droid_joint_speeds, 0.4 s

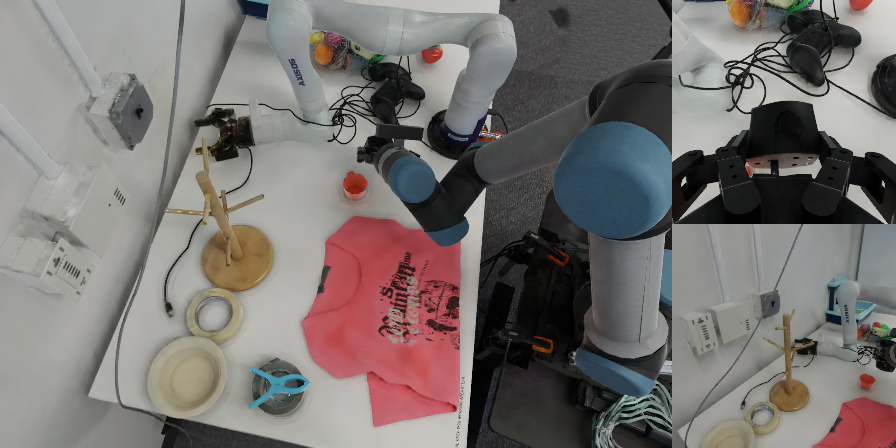R joints -206 -61 124 -191 -119 44, 539 -252 119, 26 -67 -69, -96 -22 -14, 58. Camera 500 403 1026, 10 -44 -89, -98 -22 0

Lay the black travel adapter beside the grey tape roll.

[0.53, -0.12, 0.12, 0.17, -0.18, 0.26, 0.78]
